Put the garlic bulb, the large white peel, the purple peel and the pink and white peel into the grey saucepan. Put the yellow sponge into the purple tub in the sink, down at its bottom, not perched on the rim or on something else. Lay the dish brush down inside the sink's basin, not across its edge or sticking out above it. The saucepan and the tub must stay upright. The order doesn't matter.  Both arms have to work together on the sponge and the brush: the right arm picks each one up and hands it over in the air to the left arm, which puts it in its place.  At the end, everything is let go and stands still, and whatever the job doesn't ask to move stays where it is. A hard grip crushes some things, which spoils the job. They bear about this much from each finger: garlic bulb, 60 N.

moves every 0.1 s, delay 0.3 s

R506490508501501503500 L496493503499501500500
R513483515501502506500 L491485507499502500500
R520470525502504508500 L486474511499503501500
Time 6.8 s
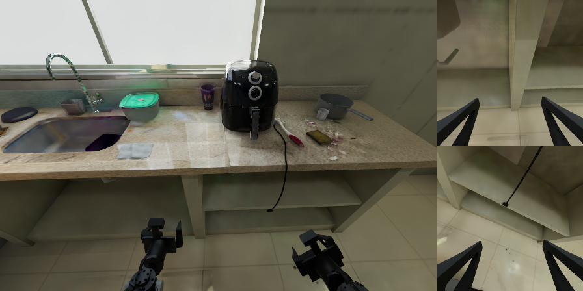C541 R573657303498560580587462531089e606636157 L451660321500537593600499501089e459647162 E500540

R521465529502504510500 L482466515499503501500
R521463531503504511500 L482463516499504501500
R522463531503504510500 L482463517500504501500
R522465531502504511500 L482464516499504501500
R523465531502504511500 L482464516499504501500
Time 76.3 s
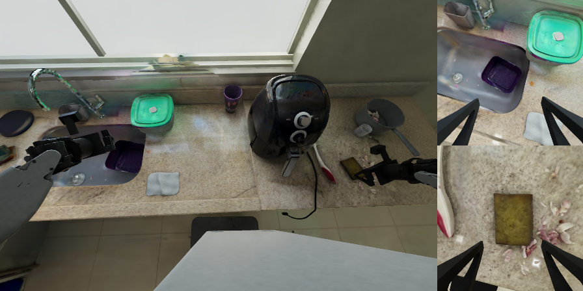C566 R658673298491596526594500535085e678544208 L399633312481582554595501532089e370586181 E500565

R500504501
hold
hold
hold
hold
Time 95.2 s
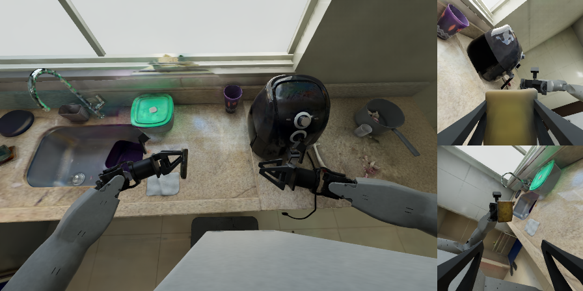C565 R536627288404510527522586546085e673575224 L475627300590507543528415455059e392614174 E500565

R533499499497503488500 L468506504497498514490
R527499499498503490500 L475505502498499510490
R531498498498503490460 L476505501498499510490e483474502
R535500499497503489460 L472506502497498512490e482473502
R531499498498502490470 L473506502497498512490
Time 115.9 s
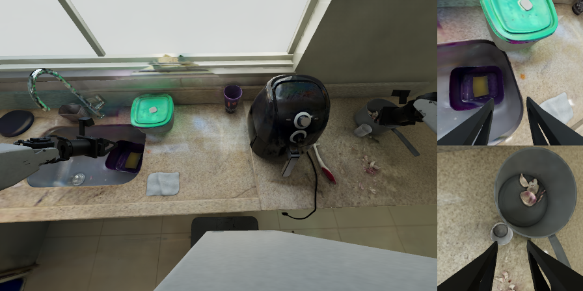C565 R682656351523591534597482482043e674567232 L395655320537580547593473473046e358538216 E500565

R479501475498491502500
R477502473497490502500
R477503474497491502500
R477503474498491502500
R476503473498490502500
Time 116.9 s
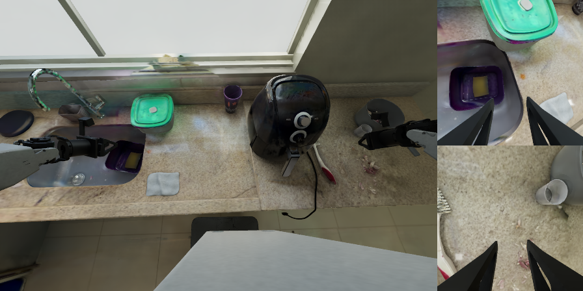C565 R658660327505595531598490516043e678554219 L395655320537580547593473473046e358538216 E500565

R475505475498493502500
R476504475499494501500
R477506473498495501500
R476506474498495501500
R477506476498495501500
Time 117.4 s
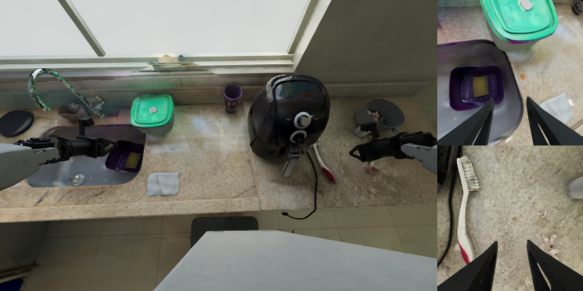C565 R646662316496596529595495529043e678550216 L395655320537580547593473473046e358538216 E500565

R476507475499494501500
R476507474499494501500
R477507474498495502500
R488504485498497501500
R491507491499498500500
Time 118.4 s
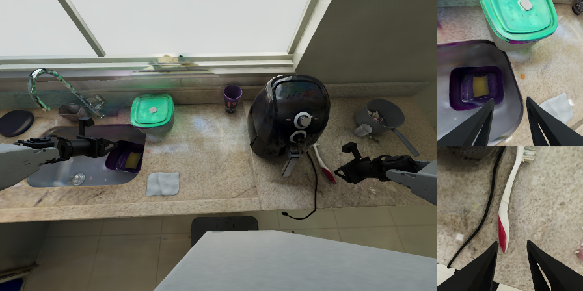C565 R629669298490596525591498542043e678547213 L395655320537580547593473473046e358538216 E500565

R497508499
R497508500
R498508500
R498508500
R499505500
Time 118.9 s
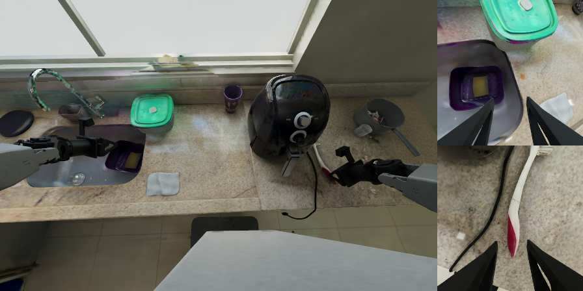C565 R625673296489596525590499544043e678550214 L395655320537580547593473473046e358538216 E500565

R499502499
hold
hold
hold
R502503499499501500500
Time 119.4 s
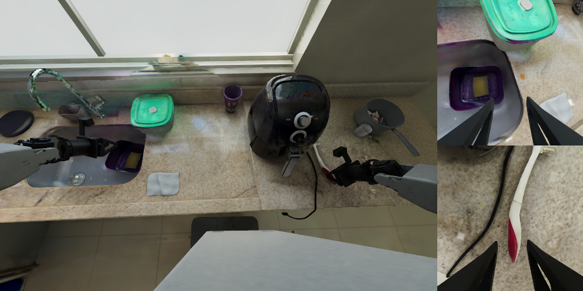C565 R625675297488596525590500544043e678553215 L395655320537580547593473473046e358538216 E500565

R503506499499502500500
R504506500499503500500
R500505500
R499505501
R498506501
R498506501
R499506501
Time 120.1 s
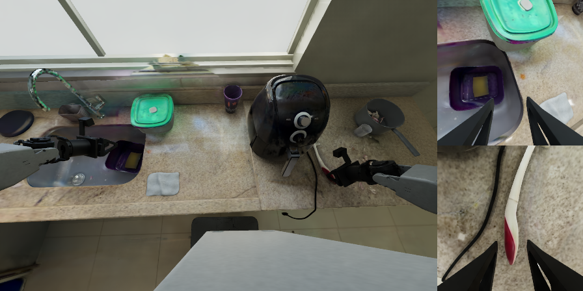C565 R626677297489596524591500541043e678554216 L395655320537580547593473473046e358538216 E500565

R499506501
R499506501
R498506501
R498506501
R499506502
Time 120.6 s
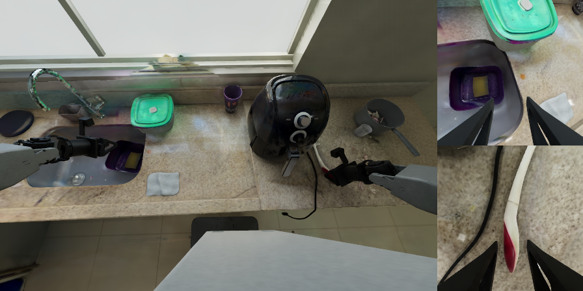C565 R626680298489596524591500541043e677557217 L395655320537580547593473473046e358538216 E500565

R499504500500500500460
R499501500500500500460
R499499500500500500471
R500499500500500500478
R500499499500500500478
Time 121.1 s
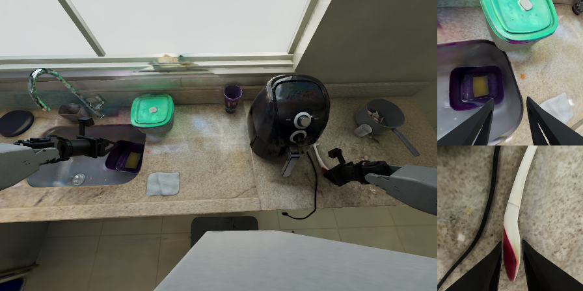C565 R626683298489596524591500541022e677559218 L395655320537580547593473473046e358538216 E500565

R500499500500500500478
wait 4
R501485496 L506497498500501498500
R502471493 L512494496501501496500
R502461490503501502490 L520492494502502493500
R509457491507502503490 L523490493503503492500
R508469495506502502490 L517492496502502495500
R505471493508503504490 L518492495502502494500
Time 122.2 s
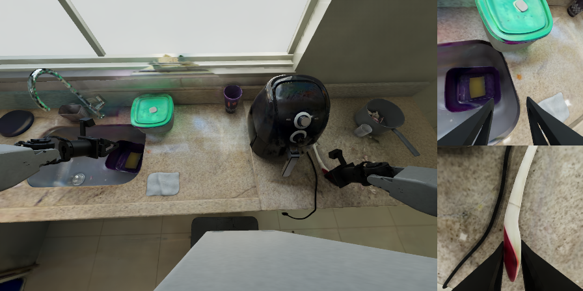C565 R624679296488596524591501542022e678555216 L398654319540578548591470472046e358537216 E500565

R500468492512504507490 L524490493503503492500
R498463488513504509490 L529489491503503491500
R506460488513505508490 L530489490503503491500
R505462490514505508490 L529488492503503490500
R502463489514505508490 L528489492503504490500
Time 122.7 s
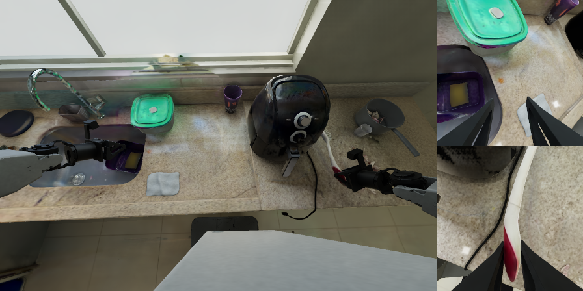C565 R623661292478588542593505537022e678536207 L410650315553569549585460466046e358536216 E500565

R497464491514505508490e492465487 L528489492504503490500
R495466493514505508490e492470489 L529490491504503490500
R492471492514505509490 L531490489503503490500
R488475490513504509490 L530490491503503490500
R481473495511499510490 L530489491503503490500
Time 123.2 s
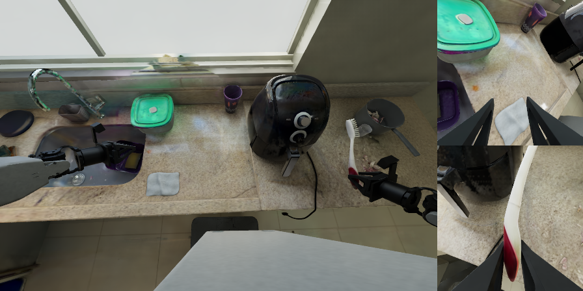C565 R623646288471572563594510531022e675521199 L422645312565558550576450459046e358536215 E500565

R474473497509494511490 L530490491503503490500
R471477498507491511490 L530490490503503490500
R468482498506491511490 L529490491503503490500
R477488500504494508490 L519493494502502493500
R475491501504494507490 L518494495502502494500
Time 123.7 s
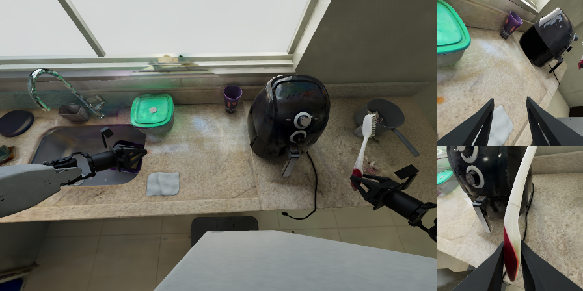C565 R614635284459553574591522535022e673516195 L436641308576544549565441452046e358541213 E500565

R467492502505492509490 L520493494502502493500
R466493501504492509490 L519493494502502493500
R466493501504493509490 L522492493502502493500
R464491501505492510490 L522492493502503493500
R468492501504492509490 L520493493502502493500
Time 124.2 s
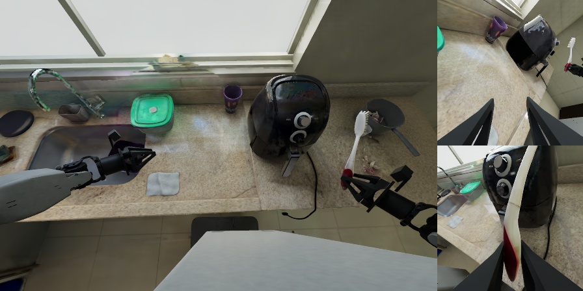C565 R601630284443541571582532548022e675520197 L446637305582532547556436447046e358546212 E500565

R465493502504492509490 L521493493502502493500
R464493502505492509490 L522491493503502493500
R468493502505493509490 L520492493503502493500
R466493502504492509490 L521492494502502493500
R464493502505492510490 L522492493502503492500
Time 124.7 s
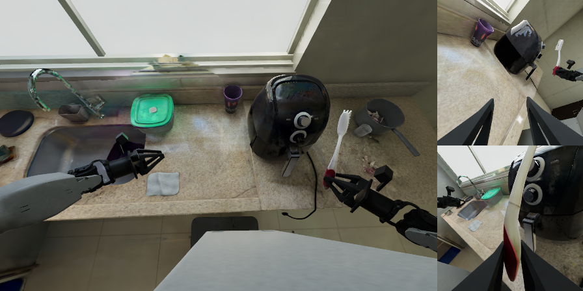C565 R586628283429528565570540559022e677530201 L455634302586522545547432443046e358553210 E500565

R469494503505493508490 L520493494502502493500
R466495502504492509490 L521492493502502493500
R464494502505491510490 L522492493502503493500
R469495503504493508490 L519492494502502493500
R466495503502493507490 L520492494502502493500
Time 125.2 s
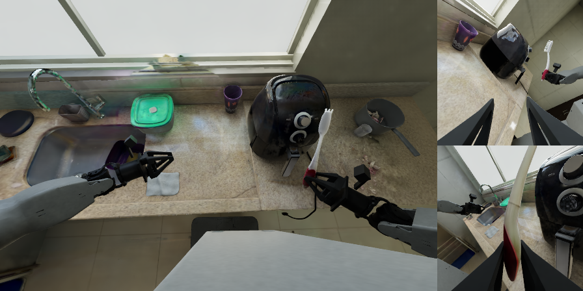C565 R569626283418512556555546570022e678544208 L465631299590510542537430439046e359562208 E500565

R464495503500492506490 L521492493502502493500
R464495503500492506490 L520492494503502493500
R462496503500492506490 L521491493502502492500e509528491
R461498503500492506490 L521491493502502492500e510529490
R464497504500492506490 L521493492502502493500
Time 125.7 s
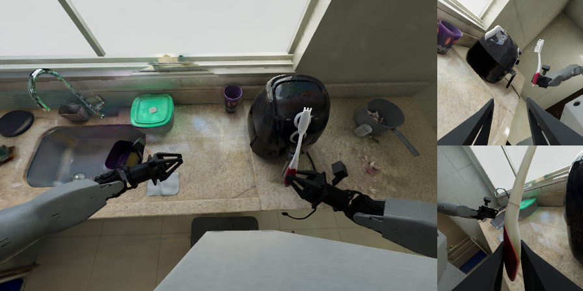C565 R552625283411500545539550578022e677560216 L475628296592498539526429434046e362573206 E500565

R463497504500492506490 L521496490501503493500
R462498504500492506490e485540515 L521493492502503493500
R464498504500492506490e484539513 L520492494502502493500
R461500501499492506490e481541514 L519492495502501493500
R459505498497491506490 L518491494502502493500
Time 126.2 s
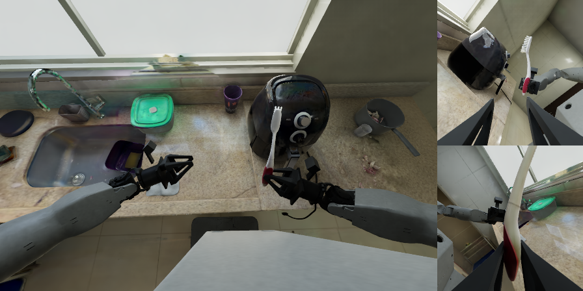C565 R536625284406493534525553581022e673575224 L483625293593487535516430431046e365584203 E500565

R462500500499492506490 L517492495502502494500
R468497503500493505490 L514493497502501495500
R474497504500495504490 L511494498501501496500
R480497503500496503490 L508495497501501497500
R484498503500496503490 L506496498
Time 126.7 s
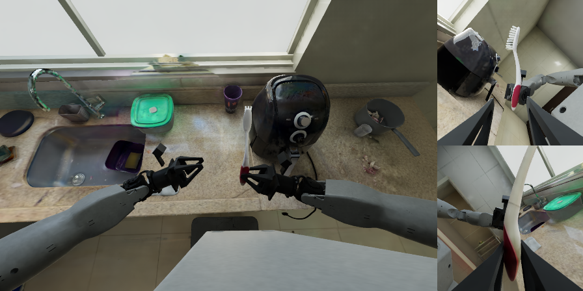C565 R517627284403484521509556582022e663594232 L492622291592476532507431428046e370594201 E500565

R487497502500497503490 L506497498501501498500
R492498502 L505497499
R493498501499498501490 L504497499
R493498501 L504498499
R492497502500498501490e493508501 L504498499500501499500
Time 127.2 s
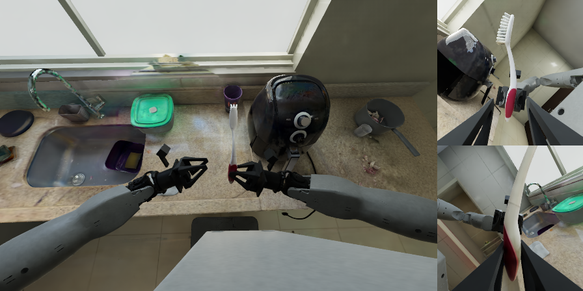C565 R511627285403481516503556583022e658601236 L494621290591473530504432427046e372598201 E500565

R492497502500498502490e493509501 L504498499
R492499501 L504497499500500498500
R494500498 L503498499
R497498500 L503498499
R500498500 L502498499
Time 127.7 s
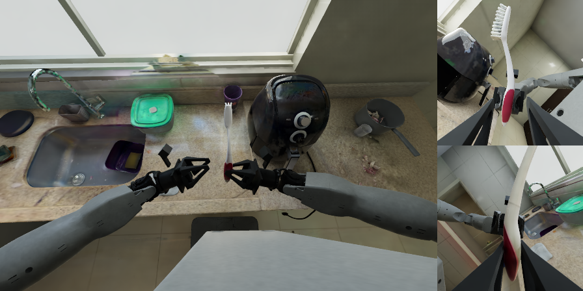C565 R507626286403479514499557582022e656604237 L496620289591471530502432427046e373599201 E500565

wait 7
L511495504
L520491507499501500500
L519489506
L515488506
L513493505
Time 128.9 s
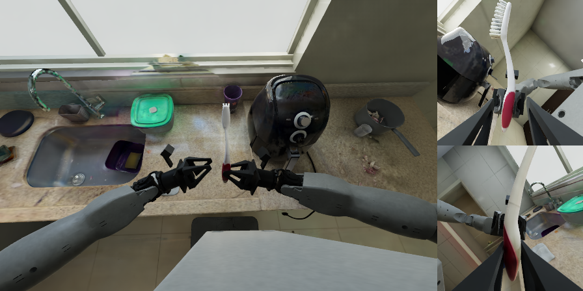C565 R506626286403479513499557582022e655605238 L498620290591471530502431427046e375601201 E500565

L513494505499500500500
L512493505
L508494503
L506494503
L506496502
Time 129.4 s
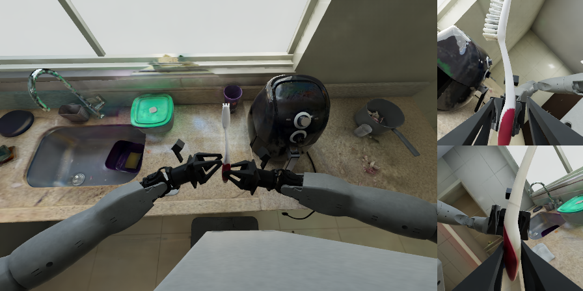C565 R506626286403479513499557582022e655605238 L506617292591471530501430428046e379608204 E500565

L507496503
L508496503
L507495503
L504496501500500500460
L502497500500500500460
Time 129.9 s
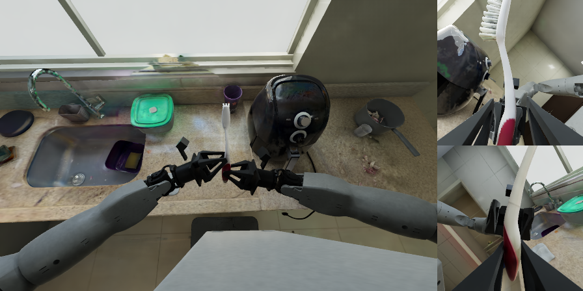C565 R506626286403479513499557582022e655605238 L509616293591471530501430428046e381611204 E500565

L500499500500500500467
L500499500500500500484
L500499500500500500484
L500499500500500500484
hold
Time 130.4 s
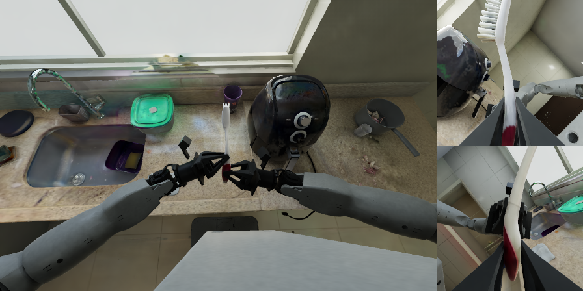C565 R506626285403479513499557582022e655605238 L510615294591471530501430428016e382612205 E500565

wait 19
R500499501500499500533
R500499500500499500533
R500499500500500500529
R500499501500500500509
hold
hold
hold
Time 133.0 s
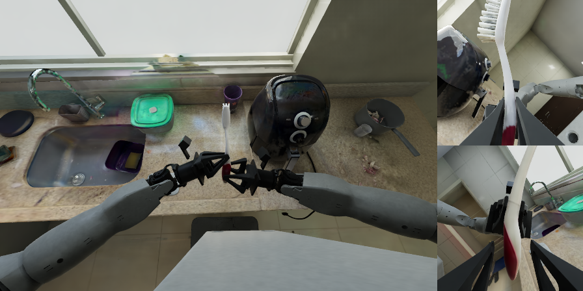C565 R506627285403479512498557582053e655605237 L510615294591471530501430428016e382611205 E500565

R510500499 L487503496
R521503497 L474507492
R529506495 L464512491498499502490
R535509496 L461516493497498504490
R530508496 L467512494498498503490
R527507496 L468511497495495506490
R527507496 L465510500491492508490
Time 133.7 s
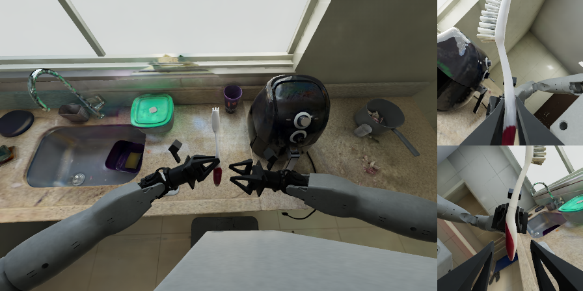C565 R513627284403478511496557582053e658601235 L501617291590470530501430428016e377604202 E500565

R519504497 L474506498493494507490
R516504499e506492489 L473508499493494508490
R513502499e504494490 L472508502492493508490e483457501
R509503496 L477505500493495506490e487464501
R504503495 L486505497496498504490
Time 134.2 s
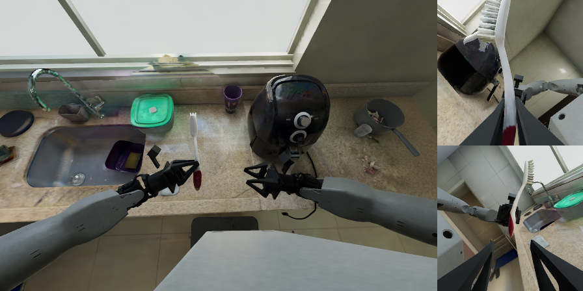C565 R525630284403479512498557582053e664594230 L486622291589483543516424437016e366585200 E500565

R502501498 L484506498494496504490
L485504499495496504490
L478505500494495507490
L482503501496496505490
L488502500497497504490
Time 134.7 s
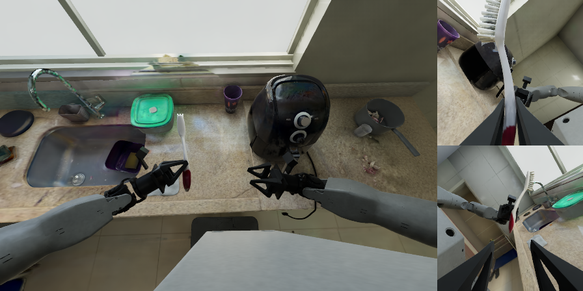C565 R527631283403478512497557582053e664593228 L477625291586494551526419447016e361572202 E500565

L485504500496497505490
L484503501495496504490
L478505501494495506490
L482504502496496505490
L489502500497498504490
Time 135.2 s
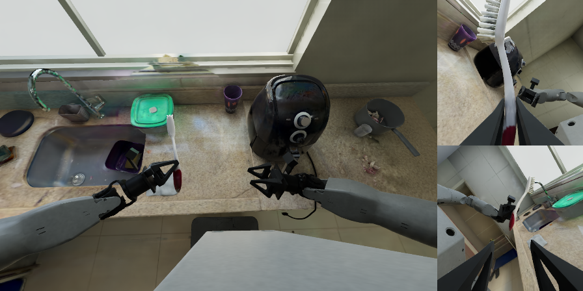C565 R527631283403478512497557582053e665593228 L469626292582503557535418455016e358558207 E500565

L483503501495496505490
L484503501495496504490
L475505502494495508490
L481501503496496506490
L474504503493494507490
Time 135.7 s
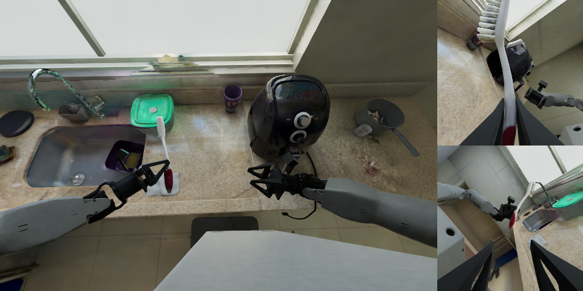C565 R527631283403478512497557582053e665593228 L461629293577514563543417465016e358544214 E500565

L468504505492492508490
L475502505495494507490
L474502505495495508490
L470503505493493508490e504475496
L474503504494494507490e502481492
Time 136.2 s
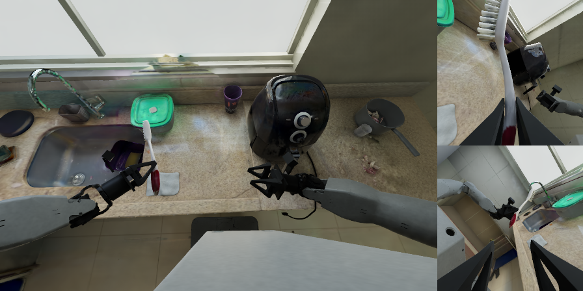C565 R527631283403478512497557582053e665593228 L449632293568528568554419479016e359530219 E500565

L473499508495493507490
L467500510493491508490
L474501505494494507490
L474502504494495507490e501487486
L469505505492492508490e500491480
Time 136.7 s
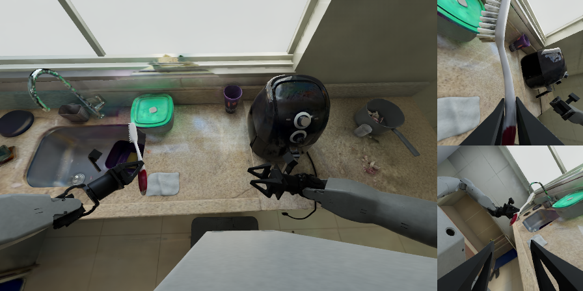C565 R527631283403478512497557582053e665593228 L435636295554544572565424498016e361520219 E500565

L473503506494493507490e499496479
L470500510494492507490
L466501511493491508490
L475502506495494506490e500496487
L472503505494494507490e499499483
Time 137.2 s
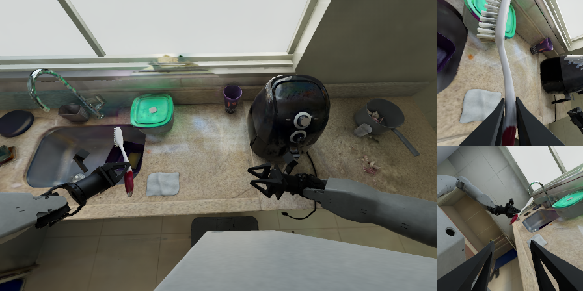C565 R527631283403478512497557582053e665593228 L424639294542558570572432512016e362515215 E500565

L469503509493492508490e498502482
L478499510496494505490
L476499510496494506490
L469506507492491507490e498506489
L476505504494493506490e497509486
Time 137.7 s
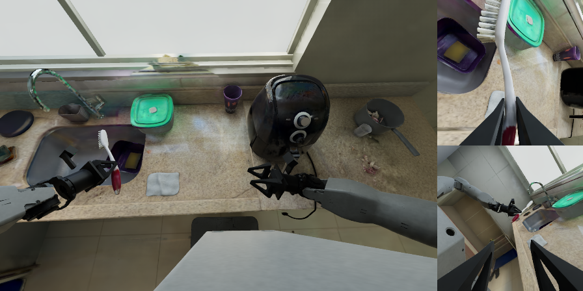C565 R527631283403478512497557582053e665593228 L408642297525571566577445531016e362514210 E500565

L472503509495493506490
L470504512494493506490
L476503509496495505490e497511492
L472505509497495504490
L472506511497496503490
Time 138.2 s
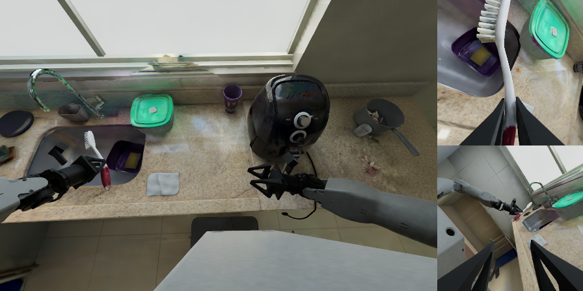C565 R527631283403478512497557582053e665593228 L397646298511580559578456545016e361516206 E500565

L469506511497496504490
L464509509496495505490e497516494
L466510509496495504490e496520493
L468508513497495503490
L467507515498496504490
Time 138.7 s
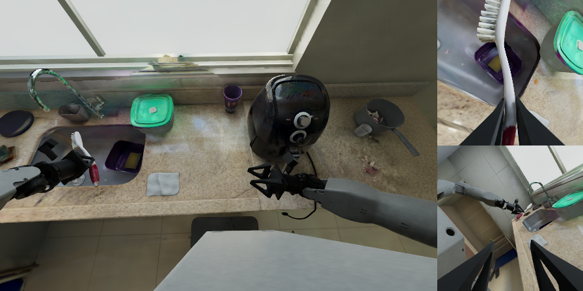C565 R527631283403478512497557582053e665593228 L380651301499585552577467555016e360523205 E500565

L467508513497496504490
L469510509496496504490
L468512510496495504490
L468513510496495504490e498524501
L470512509496496503490e498524501
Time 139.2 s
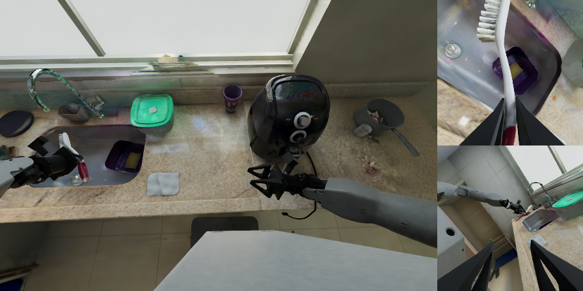C565 R527631283403478512497557582053e665593228 L366656305491588547575475562016e358530204 E500565

L467511512496496504490
L465507519498495504490
L469507516498495504490
L470513510496495504490
L471517509495496504490
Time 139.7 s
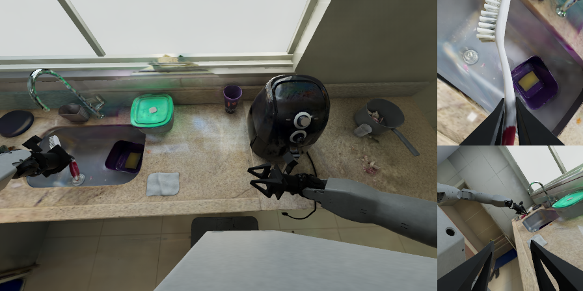C565 R527631283403478512497557582053e665593228 L348663309481590538571486569016e358542206 E500565

L473517510496496504490
L476520510496495504490
L477524509496495503490
L480525509497496503490
L485529507498498502490
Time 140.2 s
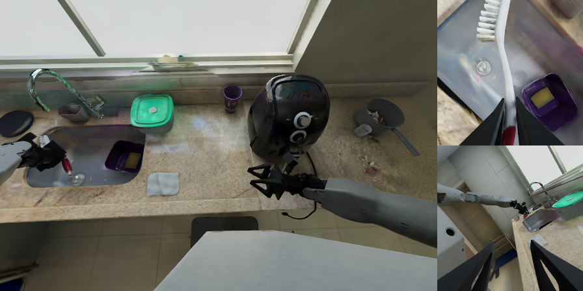C565 R527631283403478512497557582053e665593228 L335670312472591530566496575016e358554211 E500565

L488531506
L491531506
L494532504
L497534503
L500534502
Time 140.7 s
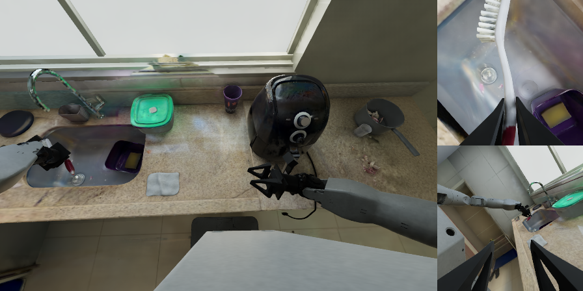C565 R527631283403478512497557582053e665593228 L325686315468591525563501577016e361570217 E500565

L502535502e514535505
L502535502e516537504
L501538498e517535505
L502546489
L505545492
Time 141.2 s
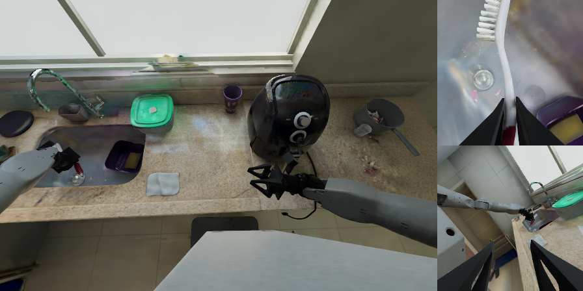C565 R527631283403478512497557582053e665593228 L324699318468591527564500577016e366583221 E500565

L504535501
L502526504
L501521504
L500517503
L498513502
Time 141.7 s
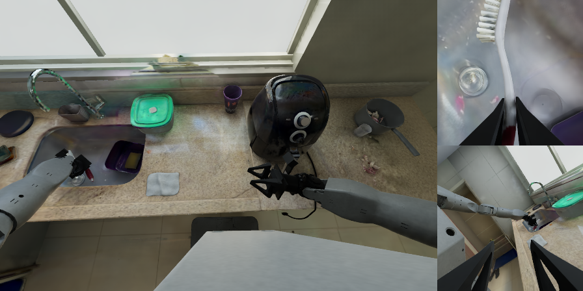C565 R527631283403478512497557582053e665593228 L325720315468591525564501577016e374599225 E500565

L500510502
L500505502
L500504502
L499504502
L498505502
